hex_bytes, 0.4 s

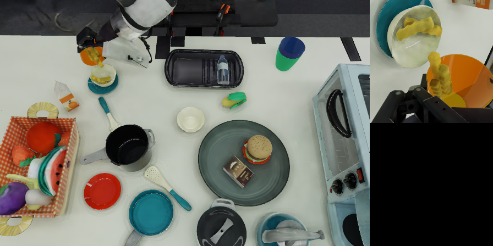R -288 653 574, -73 68 5, -67 -70 -26, 76. Camera 749, 0 89 45, 100 0 0

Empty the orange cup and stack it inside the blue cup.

8F97A95FA8586FBC6D979
